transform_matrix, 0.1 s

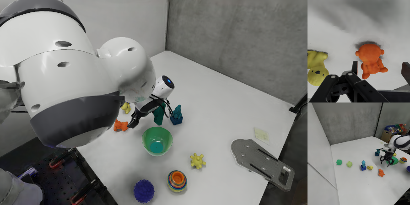R 516 58 86, -28 44 -85, -85 -53 0, 71. Camera 195 -399 750, 53 49 -69, 69 -72 2
matrix: 0.454 -0.846 -0.280 0.516 -0.723 -0.533 0.440 0.058 -0.521 0.003 -0.853 0.086; gripper: 0.071

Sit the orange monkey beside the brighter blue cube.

matrix: 0.456 -0.845 -0.280 0.523 -0.702 -0.534 0.471 0.066 -0.547 -0.018 -0.837 0.084; gripper: 0.072
